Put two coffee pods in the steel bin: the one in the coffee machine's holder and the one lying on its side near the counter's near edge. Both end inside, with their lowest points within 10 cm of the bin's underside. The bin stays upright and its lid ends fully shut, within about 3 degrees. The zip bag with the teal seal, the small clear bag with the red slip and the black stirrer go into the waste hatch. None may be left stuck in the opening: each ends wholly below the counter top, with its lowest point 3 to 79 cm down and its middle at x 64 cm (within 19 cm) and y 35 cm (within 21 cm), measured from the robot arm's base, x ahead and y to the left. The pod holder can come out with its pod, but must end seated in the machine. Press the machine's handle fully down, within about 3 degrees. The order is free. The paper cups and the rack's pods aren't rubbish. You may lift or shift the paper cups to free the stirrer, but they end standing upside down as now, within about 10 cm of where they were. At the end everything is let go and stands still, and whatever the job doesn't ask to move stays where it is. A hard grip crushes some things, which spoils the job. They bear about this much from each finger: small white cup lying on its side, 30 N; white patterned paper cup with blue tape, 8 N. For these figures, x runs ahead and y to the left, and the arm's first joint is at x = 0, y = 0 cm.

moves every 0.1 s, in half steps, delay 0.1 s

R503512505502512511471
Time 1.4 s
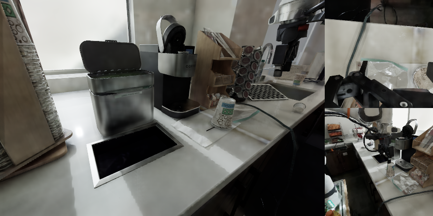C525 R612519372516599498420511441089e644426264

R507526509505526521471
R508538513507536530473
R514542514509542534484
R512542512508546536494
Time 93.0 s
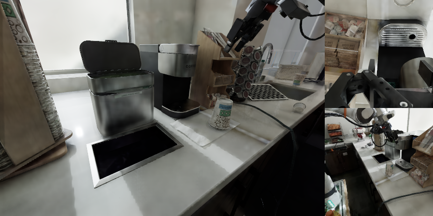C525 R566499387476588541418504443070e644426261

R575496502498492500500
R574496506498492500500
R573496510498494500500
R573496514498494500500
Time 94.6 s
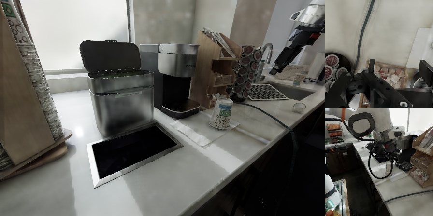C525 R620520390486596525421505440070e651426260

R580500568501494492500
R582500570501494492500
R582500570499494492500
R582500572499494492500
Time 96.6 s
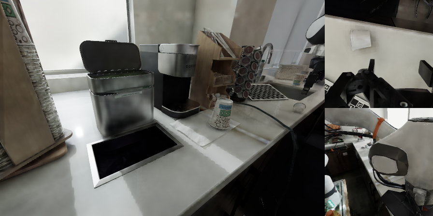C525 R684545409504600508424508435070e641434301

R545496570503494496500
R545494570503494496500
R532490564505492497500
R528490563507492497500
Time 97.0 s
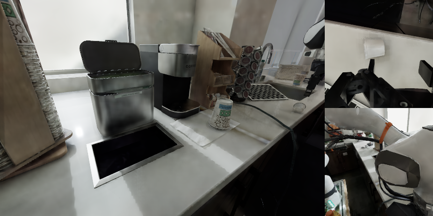C525 R692548412507600505425509435070e640437307

R520488562506492499500
R519486560506494499500
R517486559506494501500
R515486559506494501500
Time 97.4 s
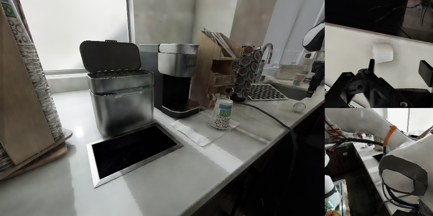C525 R696550413509600504425509434070e641440311

R513486559506494501500
R511486558506492499500
R511486558508492499500
R503484555508492501500
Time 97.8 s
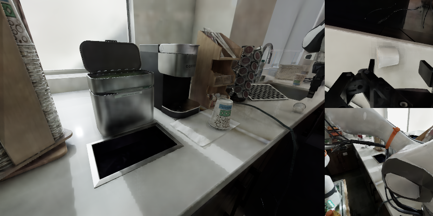C525 R699551415510599503425509434070e641441313

R500482553508494501500
R496480552508494503500
R494480552508494503500
R492478551510494504500
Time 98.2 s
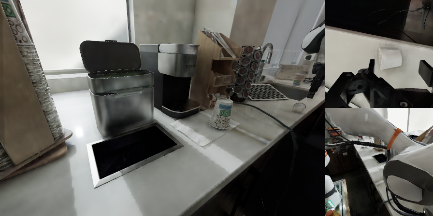C525 R700551415510599503426509434070e641442315

R492480549510494502500
R495480544508494501500
R499484532506496501500
R501490520
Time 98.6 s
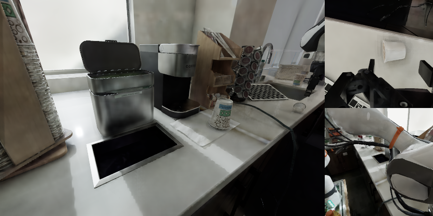C525 R699550420509599506427510433070e641443316

R503496509
hold
hold
R499500496
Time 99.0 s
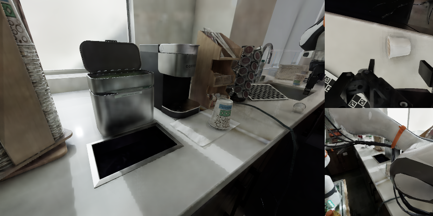C525 R699549422509599507427511432070e641444317

R498498498
R498498498
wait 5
R497526493500498500500
R498556489500494500500
R498554489
R503566492502494498500
R505566497503496496500
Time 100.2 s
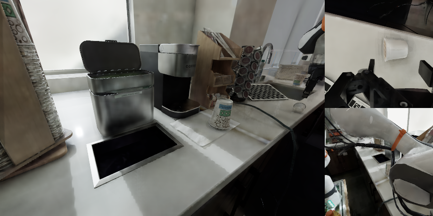C525 R698554420508600506429509431070e642445318

R506564499503496496500
R506548501
R506542501
R506536503
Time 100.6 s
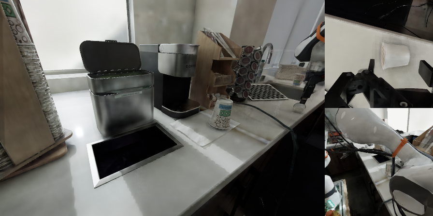C525 R698562420508600505430509430070e642447320

R506534501
R506532501
R504530501
R504530501
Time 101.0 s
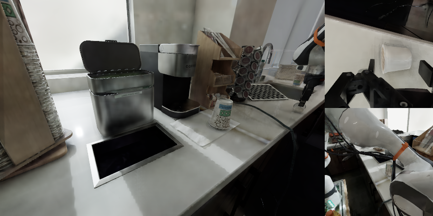C525 R699565420508600505430509429070e642448322

R504528501
R506528501
R506522501
R506516501
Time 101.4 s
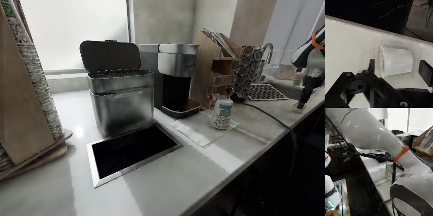C525 R698568420508600505430509429070e642449323

R506512501
R504508503
R502508500
R502506498
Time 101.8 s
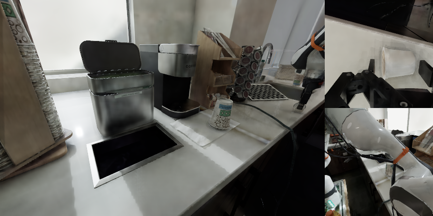C525 R699570420509599506430510429070e642450323

hold
hold
hold
hold
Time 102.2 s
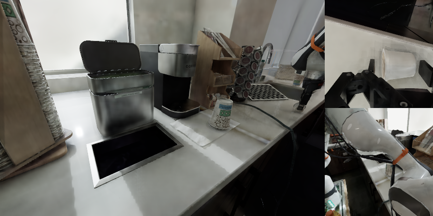C525 R699570420509599507430511429070e642450323

hold
R498498500500500500473
R498496500500500500473
R498496500500500500476
R498496500500500500486
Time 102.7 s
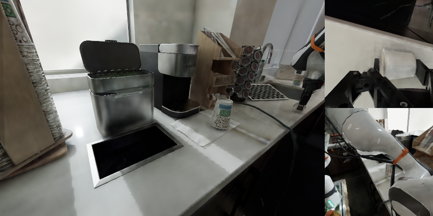C525 R699570420509599507430511429053e642450323

R498496502
R498496500
R480452501
R462408500
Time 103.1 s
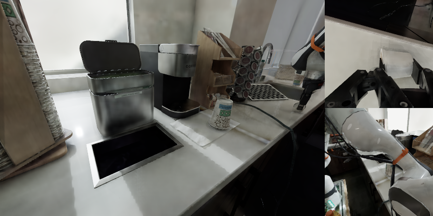C525 R699570420509599507430511429043e642449323

R446368497
R439344490
R456380483
R477428480
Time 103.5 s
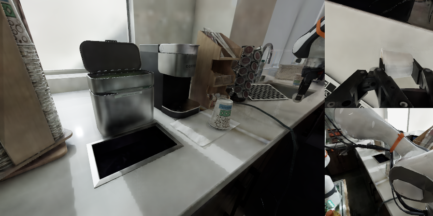C525 R692554422508599509431512428043e640444316

R498474477494504499500
R508502477492504497500
R509510479493504495500
R506504487495504495500
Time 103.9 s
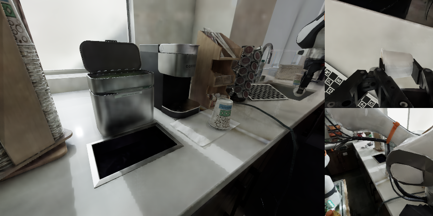C525 R690547421507599509431511428043e640440312

R501498496
hold
R500496502
R502498502
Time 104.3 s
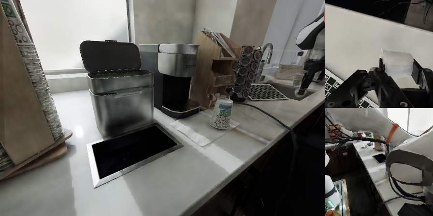C525 R690548419509599507430511429043e640440312

R504498503
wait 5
R473492494
R446484485500502502500
R419478475
R404474464501502506500
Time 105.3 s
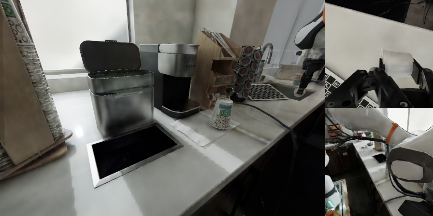C525 R687547420510599507430512430043e639439311

R400472456501504506500
R403472450501504508500
R405474448501504508500
R405474446501504506500
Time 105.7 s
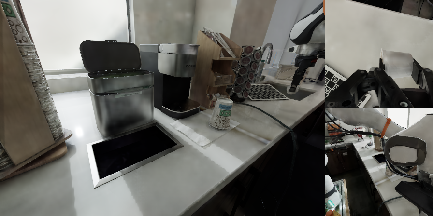C525 R673543417509599506429510431043e637436305

R403476448501504506500
R401476448501504506500
R399476449501502508500
R401476450501502508500
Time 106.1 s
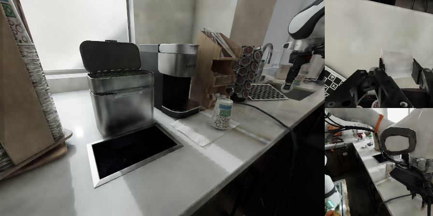C525 R660539412508600505427509432043e637432297

R403476450501502506500
R403476450501504506500
R403476450501504506500
R405476450501504506500
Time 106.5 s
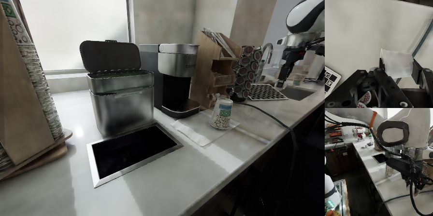C525 R646536408506600505426508433043e638430291

R406476453501502506500
R406476453501502506500
R406476453501502506500
R406476453
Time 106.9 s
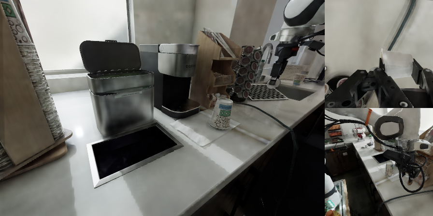C525 R632532403504600505425506435043e639428286

R409478451501504504500
R409478451
R411478451501504504500
R410478453
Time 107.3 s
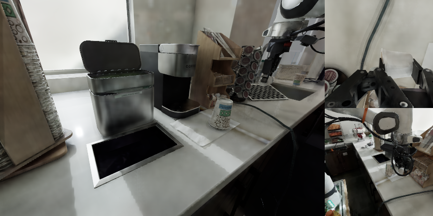C525 R618528398502600505423505436043e639427282

R412478454499502504500
R412480454499502504500
R412480455501504504500
R410478457501504506500
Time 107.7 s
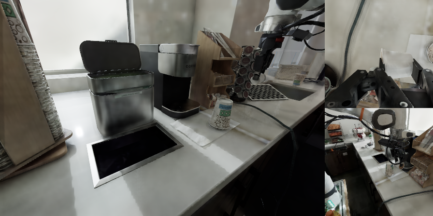C525 R604525393501600505422504437043e639427279

R410478457501502506500
R410478455501502506500
R408478457501502506500
R408478457501502506500
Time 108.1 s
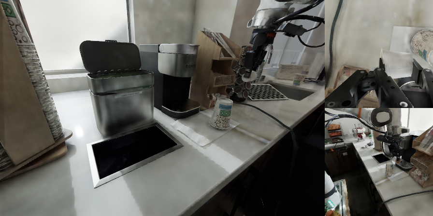C525 R591522389500600506422504438043e638426277

R405478458501502508500
R405476460501502508500
R405476460501504508500
R403476460501504508500
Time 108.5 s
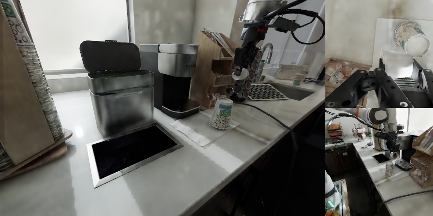C525 R578519384498600508421504439043e637426276

R403476460501504508500
R403476460499502508500
R403478460499502508500
R403480462499502508500
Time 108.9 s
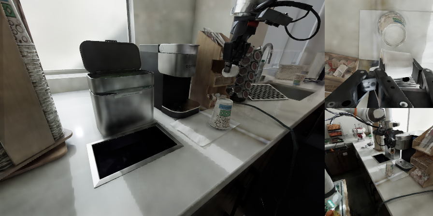C525 R565515378496599510420503440043e636426275

R400482464499504508500
R400484466499504508500
R398486467497502506500
R398486469497502506500
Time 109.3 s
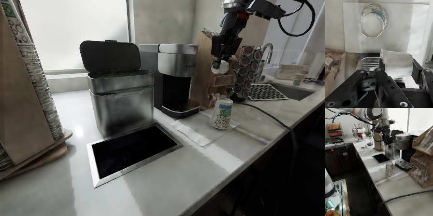C525 R552512373494599512420502440043e633426275

R395488473497502506500
R394488477497502508500
R392490481497504508500
R391490483497504506500
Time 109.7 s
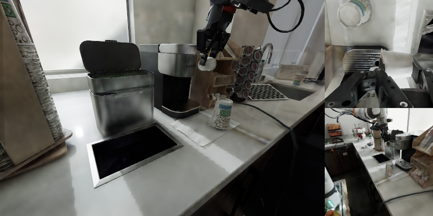C525 R538509369492599513419501441043e629427277

R391492487497502506500
R388492490497502506500
R389494496497502506500
R388494502497502506500
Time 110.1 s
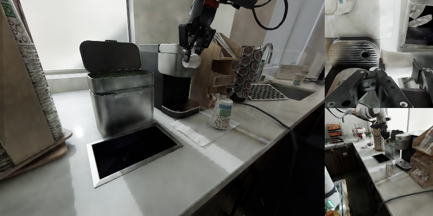C525 R523506367489598514418500442043e623429281

R389496509499502506500
R389498513499502506500
R388500516499504504500
R389500521499504504500
